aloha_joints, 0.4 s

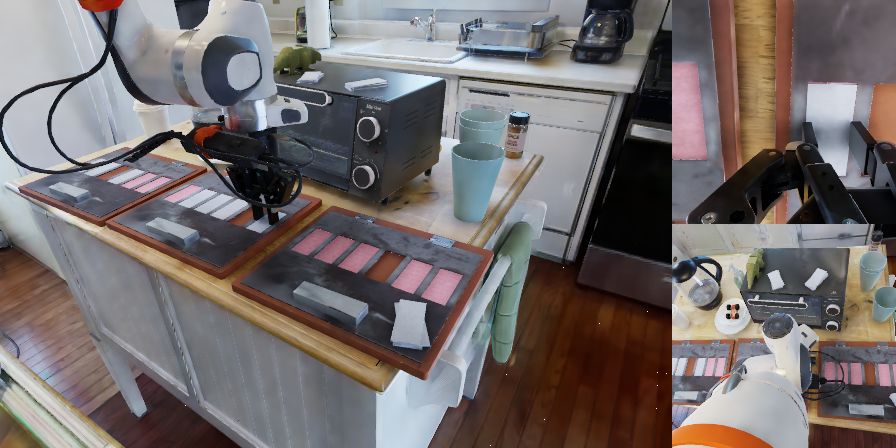R joints -46 22 32 -137 -27 153 8, 483 -94 28, -1 0 -100, -1 100 0, 31. Camera 1 -567 410, 71 47 -52, 54 -84 -3
[-0.810, 0.392, 0.560, -2.393, -0.479, 2.675, 0.138, 0.35]

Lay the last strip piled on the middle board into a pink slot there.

[-0.803, 0.399, 0.551, -2.391, -0.487, 2.684, 0.150, 0.36]
